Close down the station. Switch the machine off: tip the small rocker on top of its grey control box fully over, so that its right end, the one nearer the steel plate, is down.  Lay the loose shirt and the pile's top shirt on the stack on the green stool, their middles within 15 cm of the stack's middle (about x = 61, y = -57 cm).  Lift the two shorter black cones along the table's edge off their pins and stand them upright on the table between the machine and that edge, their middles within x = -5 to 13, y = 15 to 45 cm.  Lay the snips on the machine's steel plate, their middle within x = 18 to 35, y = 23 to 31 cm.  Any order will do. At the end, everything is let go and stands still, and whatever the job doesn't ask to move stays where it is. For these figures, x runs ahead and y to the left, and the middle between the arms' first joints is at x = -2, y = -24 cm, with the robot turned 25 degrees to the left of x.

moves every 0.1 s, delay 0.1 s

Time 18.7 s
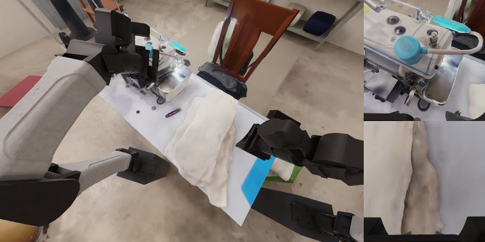C566 R556618271491588546587529461038 L467590340517566573597500476074

R465503505508513504500
R479498506507509503500
R488493507506506503500
R495490507505504503500
R496489506504503503500
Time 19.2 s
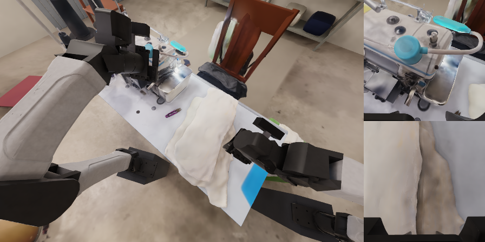C566 R549622271495586551583532454038 L467590340517566573597500476074

R495490505504502502500
R495490504504501502500
R496492503503501502500
R498496501
R499496500
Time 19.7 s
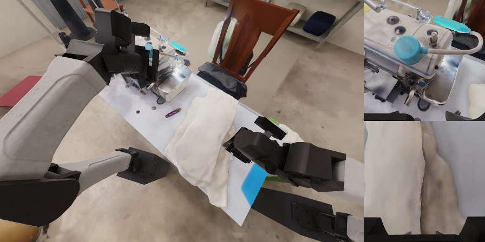C566 R548620272495584553582534454038 L467590340517566573597500476074

R499497500
R499497500
R499497500
R499497500
R500497500
R500498499
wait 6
R498505502
R496511505
R497518506499501499500
R500526505498501497500
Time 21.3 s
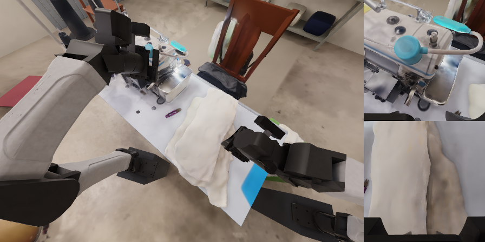C566 R545619274491583556580539455038 L467590340517566573597500476074

R502534504497502496500
R504541502496502495500
R508544499495501493500
R510544498495501492500
R509537497496501493500
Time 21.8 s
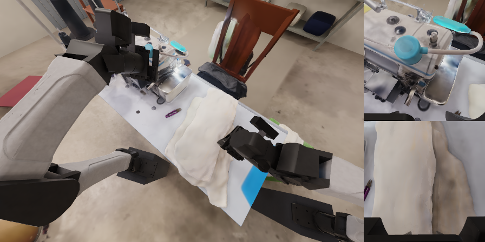C566 R543623275490582557579541455038 L467590340517566573597500476074

R509531497496501493500
R510528498496501494462
R510527498496501494462
R510527498496501494476
R509526498496501494493
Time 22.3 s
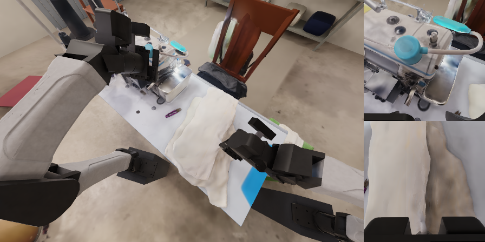C566 R543625275491582556579540454008 L467590340517566573597500476074

R508522498497500495493
R507517498497500496493
R507515498497500496493
R507513498498500496493
R507511498498500496493
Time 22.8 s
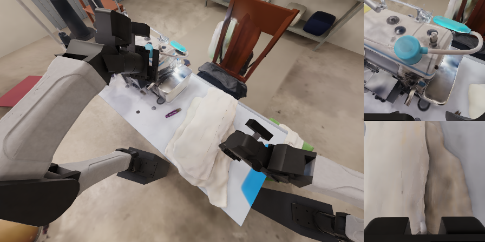C566 R544628275492583555580539454008 L467590340517566573597500476074

R506510498498500496493
R506510499498500497493
R506509499498500497493
R506509498498500497493
R506509498498500497493
R511498496497500495493
R516487493495500494493
R523473492494499495493
R524460494494498497493
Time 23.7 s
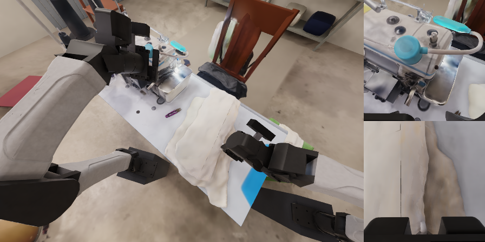C566 R548628273499586551582530451008 L467590340517566573597500476074

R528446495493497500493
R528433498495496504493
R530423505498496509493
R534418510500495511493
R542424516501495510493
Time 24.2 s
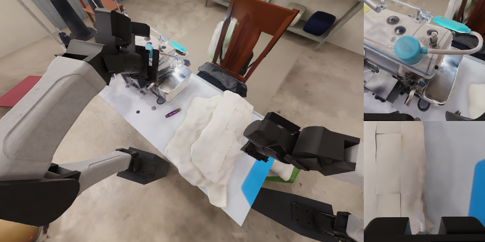C566 R568616270510593534583511446008 L467590340517566573597500476074

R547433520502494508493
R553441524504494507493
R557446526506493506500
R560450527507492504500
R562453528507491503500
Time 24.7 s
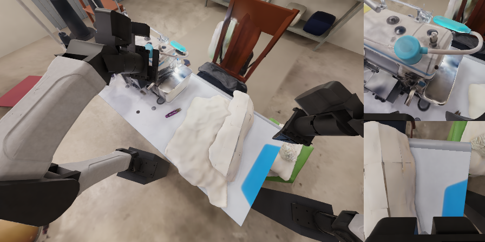C566 R594605281511596527581507443000 L467590340517566573597500476074

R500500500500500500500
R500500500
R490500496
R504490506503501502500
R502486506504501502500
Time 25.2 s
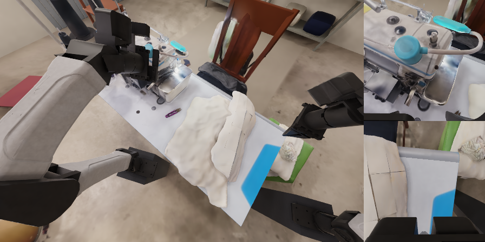C566 R601606282513596523581503442000 L467590340517566573597500476074

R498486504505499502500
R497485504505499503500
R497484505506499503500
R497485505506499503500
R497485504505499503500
